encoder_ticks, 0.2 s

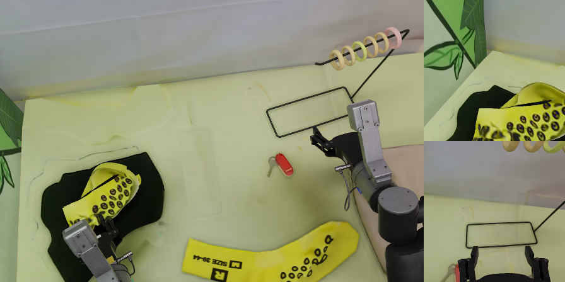R joints -8 13 3 -125 9 61 5, 469 -228 149, 80 10 -59, 13 -99 2, 70. L joints 34 17 15 -128 -31 23 52, 338 280 74, 75 36 -56, 43 -90 0, 46. Camera 141 59 1091, 33 -4 -94, -12 -99 0
1955,2194,2080,630,2148,2744,2105,70,2435,2242,2223,588,1692,2311,2642,46

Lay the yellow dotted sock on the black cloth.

1955,2194,2080,630,2148,2744,2105,70,2443,2251,2207,589,1677,2311,2627,5
